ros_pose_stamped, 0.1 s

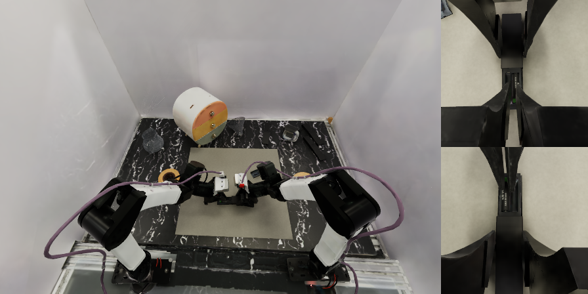R 260 -45 25, 0 87 -50, 100 0 1, 34. L 256 14 53, 2 -86 -50, -100 0 -4, 4. Camera -81 8 817, 62 2 -78, -1 -100 -3
right_pose: {position: {x: 0.2600, y: -0.0452, z: 0.0252}, orientation: {x: -0.611, y: -0.614, z: -0.355, w: 0.352}}
right_gripper: {position: 0.0339}
left_pose: {position: {x: 0.2558, y: 0.0141, z: 0.0527}, orientation: {x: 0.605, y: -0.620, z: 0.364, w: 0.342}}
left_gripper: {position: 0.0042}

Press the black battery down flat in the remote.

right_pose: {position: {x: 0.2599, y: -0.0452, z: 0.0251}, orientation: {x: -0.611, y: -0.614, z: -0.354, w: 0.352}}
right_gripper: {position: 0.0175}
left_pose: {position: {x: 0.2537, y: 0.0145, z: 0.0439}, orientation: {x: 0.611, y: -0.619, z: 0.353, w: 0.343}}
left_gripper: {position: 0.0032}
